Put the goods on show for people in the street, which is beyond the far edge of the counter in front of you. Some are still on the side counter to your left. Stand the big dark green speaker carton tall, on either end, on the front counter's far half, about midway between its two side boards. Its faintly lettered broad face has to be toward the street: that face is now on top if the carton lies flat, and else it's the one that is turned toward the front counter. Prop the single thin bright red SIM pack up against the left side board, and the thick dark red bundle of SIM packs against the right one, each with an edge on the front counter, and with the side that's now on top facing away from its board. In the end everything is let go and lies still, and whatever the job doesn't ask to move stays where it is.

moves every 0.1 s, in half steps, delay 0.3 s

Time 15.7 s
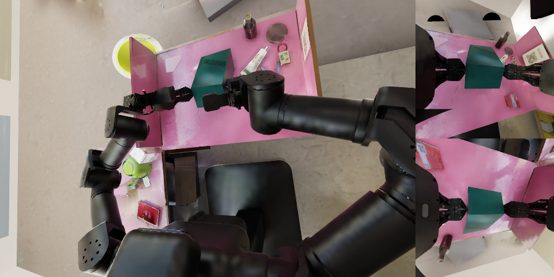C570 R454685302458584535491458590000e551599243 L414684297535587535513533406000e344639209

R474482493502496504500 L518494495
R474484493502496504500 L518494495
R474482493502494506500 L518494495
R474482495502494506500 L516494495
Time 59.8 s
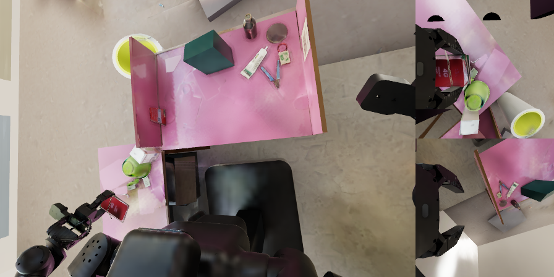C570 R560634292499580560530443576100e584598172 L316673178482598512555500583092e363559112

L585464633506556498490e477456583
L607476622504556494490e479462585
L626484609502558492490e479468587
L643492594501558488490e481476585
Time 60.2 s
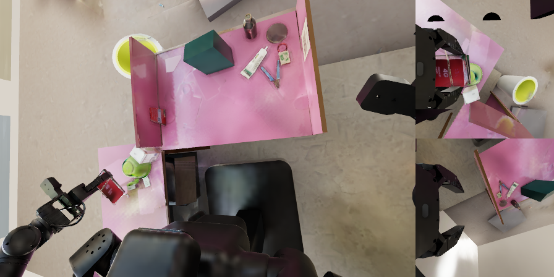C570 R560634292499580560530443576100e584598172 L324662205485596524581498559092e358549126

L652496575499554484490e481482583
L657500555499552482490e486488577
L656500537499550480490e488492571
L649500518497546480490e488496565
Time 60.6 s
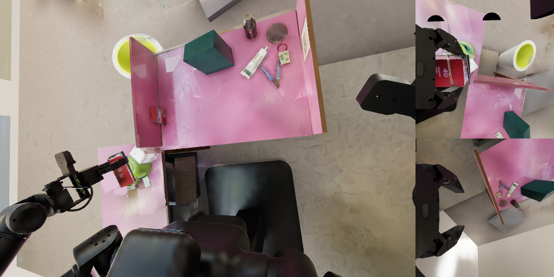C570 R560634292499580560530443576100e584598172 L351659226503596528597490522092e354543143

L636498506497540480490e491498558
L622494497497536480490e493500550
L603494490497530484490e494502542
L581494488497524486490e494504532
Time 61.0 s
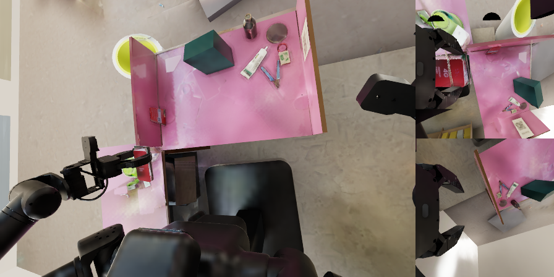C570 R560634292499580560530443576100e584598172 L381658233526594523597476490092e351541157

L561494489499516490490e495504524
L534496494500510494490e497502512
L514498497e500500506
hold
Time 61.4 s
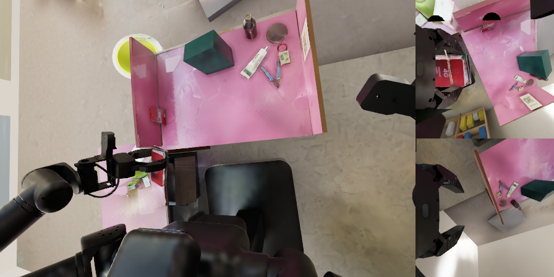C570 R560634292499580560530443576100e584598172 L401657231540591514589465473092e350542165

hold
hold
hold
L500502502e502498504
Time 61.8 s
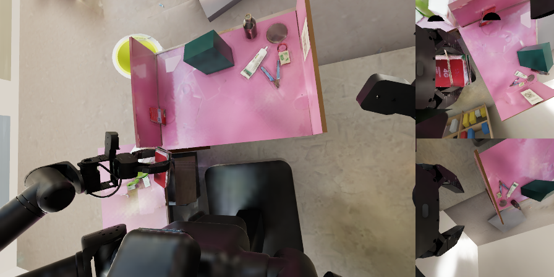C570 R560634292499580560530443576100e584598172 L404657231542590513588463470092e350542166

L498506508500504504490e503498514
L493510514502510508490e505498526
L491516524503516510490e508498537
L492522530505520512490e509500551
L498528536507524514490e511504561
L506532542507530514490e512508573
